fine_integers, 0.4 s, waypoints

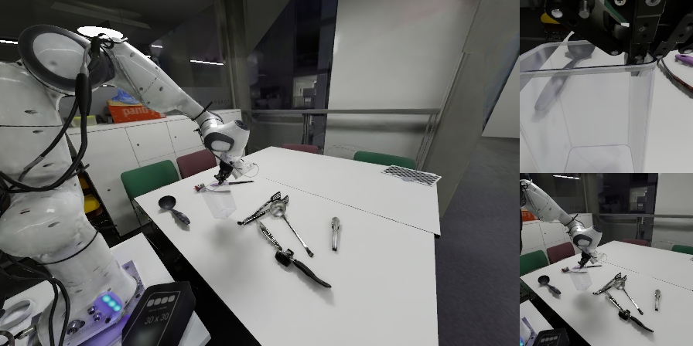R 515 94 196, -10 49 -87, 98 21 0, 4. Camera 107 -589 586, 65 64 -41, 68 -73 -6
51507,9384,19571,-17026,-20958,-4502,368

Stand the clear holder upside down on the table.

51221,17292,17056,-14750,-27593,-392,3
